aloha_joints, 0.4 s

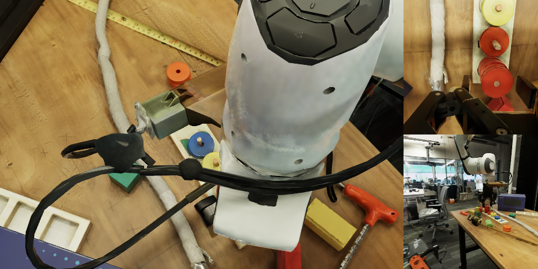R joints 3 25 11 -109 -5 133 -55, 612 150 61, 0 0 -100, -95 32 0, 56. Camera 777 203 560, -36 -29 -88, -66 75 2
[0.049, 0.433, 0.199, -1.899, -0.085, 2.326, -0.957, 0.69]

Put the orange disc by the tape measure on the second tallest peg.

[0.049, 0.419, 0.199, -1.909, -0.088, 2.314, -0.953, 0.68]
